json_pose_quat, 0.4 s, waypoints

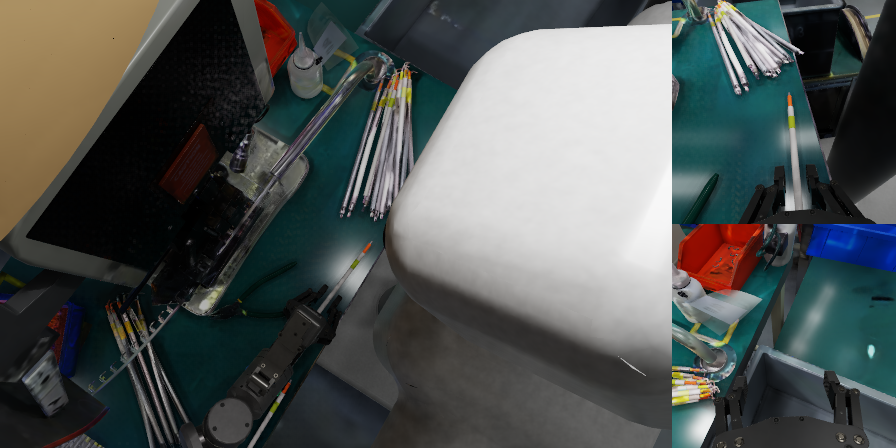R 267 -433 159, 77 31 -56, 39 -92 3, 72. L 154 90 16, -7 -87 -49, -100 8 1, 21. Camera 126 115 871, 10 -15 -98, -84 -54 0
{"right": {"position": [0.267, -0.433, 0.159], "rotation": [0.083, -0.864, -0.182, -0.463], "gripper": 0.072}, "left": {"position": [0.154, 0.090, 0.016], "rotation": [0.372, 0.588, -0.634, 0.338], "gripper": 0.021}}

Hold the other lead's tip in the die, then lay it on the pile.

{"left": {"position": [0.155, 0.090, 0.010], "rotation": [0.371, 0.586, -0.635, 0.340], "gripper": 0.022}}
